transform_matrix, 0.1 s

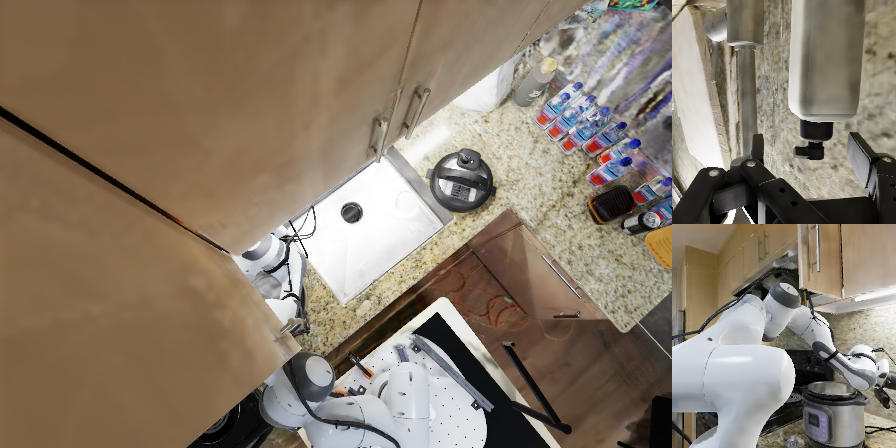R 740 -164 354, 47 -85 -24, 87 49 -1, 60. Camera 300 -9 1690, 17 -14 -98, -64 -77 0
matrix: -0.127 0.871 0.474 0.740 0.205 0.490 -0.847 -0.164 -0.971 -0.010 -0.241 0.354; gripper: 0.060

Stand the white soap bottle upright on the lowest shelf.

matrix: -0.113 0.866 0.488 0.752 0.191 0.501 -0.844 -0.167 -0.975 -0.002 -0.222 0.347
